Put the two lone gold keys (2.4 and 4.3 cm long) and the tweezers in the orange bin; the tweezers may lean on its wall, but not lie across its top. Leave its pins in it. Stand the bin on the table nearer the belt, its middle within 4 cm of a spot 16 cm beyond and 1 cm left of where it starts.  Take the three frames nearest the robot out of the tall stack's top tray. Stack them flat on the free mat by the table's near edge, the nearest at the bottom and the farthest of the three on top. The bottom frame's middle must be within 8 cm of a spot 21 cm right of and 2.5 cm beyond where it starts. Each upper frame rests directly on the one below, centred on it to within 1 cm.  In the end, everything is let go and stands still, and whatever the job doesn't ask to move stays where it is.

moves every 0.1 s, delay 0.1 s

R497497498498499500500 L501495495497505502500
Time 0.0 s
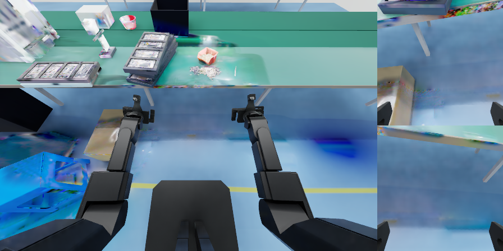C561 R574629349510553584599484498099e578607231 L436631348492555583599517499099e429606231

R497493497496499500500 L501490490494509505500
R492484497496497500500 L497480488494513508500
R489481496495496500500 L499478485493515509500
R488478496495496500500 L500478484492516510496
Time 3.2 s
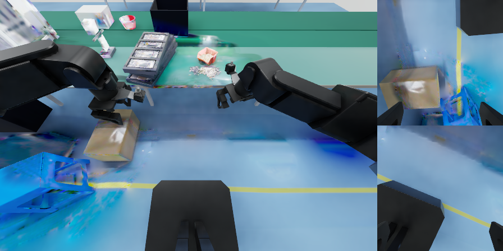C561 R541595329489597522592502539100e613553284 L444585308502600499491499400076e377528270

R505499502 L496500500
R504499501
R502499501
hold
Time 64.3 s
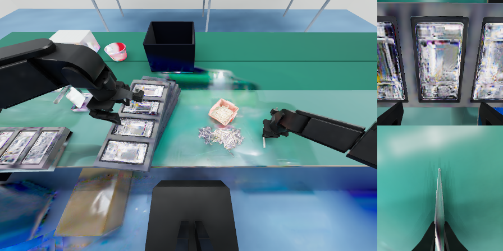C561 R599645309499600499596500472008e631553257 L443587305500600500491500400076e377529268

R504467504
R505474508503500500500
R504485508
R503492505
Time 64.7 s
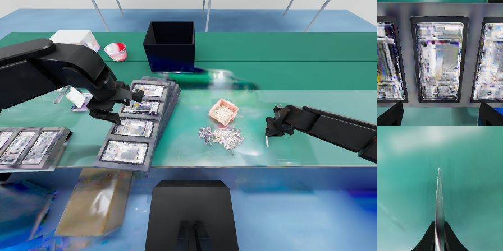C561 R598638308499600498596500473008e633549256 L443587305500600500491500400076e377529268

R503493505
R504493505
R504493506
R504493505
R502495504
R501498502
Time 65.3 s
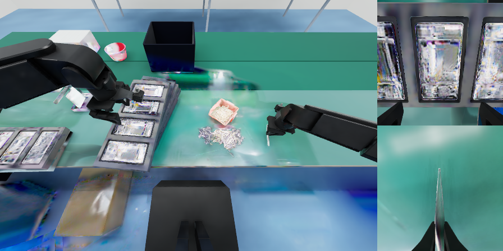C561 R599636309499600499596500473008e634549256 L443587305500600500491500400076e377529268

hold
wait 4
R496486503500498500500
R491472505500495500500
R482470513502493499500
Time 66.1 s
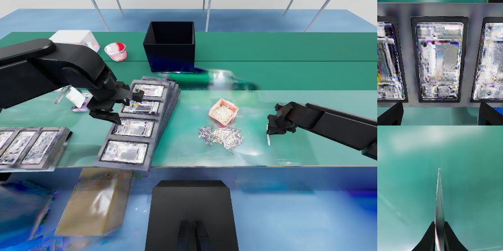C561 R598632310499600498597501474006e634547256 L443587305500600500491500400076e377529268

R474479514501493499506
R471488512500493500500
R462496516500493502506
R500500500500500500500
